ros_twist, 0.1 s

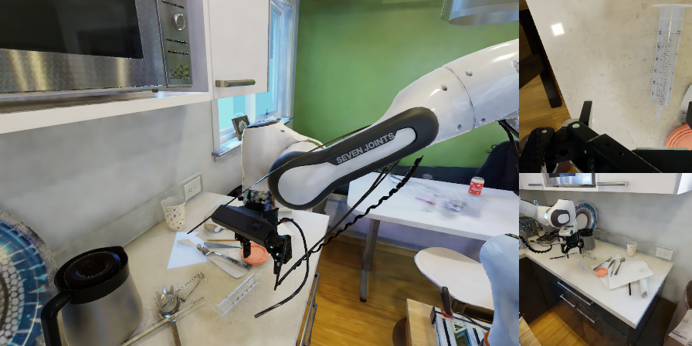R 541 90 123, 0 0 -100, 98 -21 0, 88. Camera 335 548 554, 40 -85 -36, -90 -43 1

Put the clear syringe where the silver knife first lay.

twist: {linear: {x: -0.002, y: -0.003, z: -0.005}, angular: {x: 0.00, y: 0.00, z: 0.00}}
gripper: {position: 0.088}
